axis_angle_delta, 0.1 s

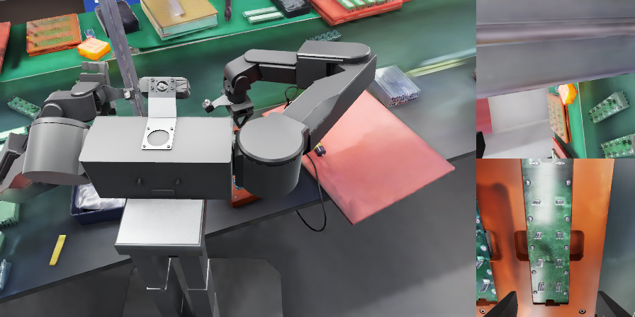R 368 -127 111, -1 1 -100, 91 42 -1, 51. L 364 237 257, 93 -2 -35, -35 -1 -93, 100. Camera -439 -155 928, 62 2 -78, 2 -100 -1

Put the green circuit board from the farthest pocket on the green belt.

right position: 0.1 0.2 0.0; rotation: -0.37 -0.86 0.36 0.6; gripper: 5.0
left position: 0.0 0.0 0.0; rotation: 0.93 0.15 -0.34 0.1; gripper: 9.9
